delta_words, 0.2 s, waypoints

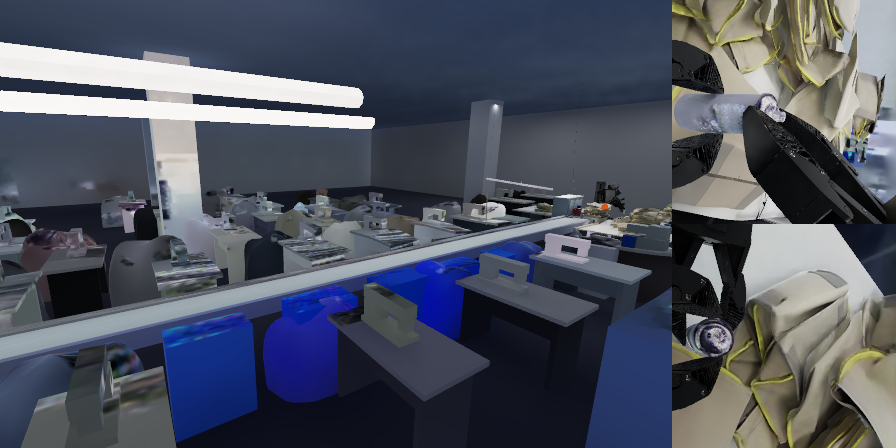R 6073 1140 6793, 58 75 -31, -45 -3 -89, 38. L 6074 1202 6792, -43 28 -86, -90 -2 44, 38. Camera 1355, 0 21 98, 100 0 0

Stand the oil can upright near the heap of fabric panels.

R right 0 tipaway 0 open 22 L right 0 tipaway 0 close 38
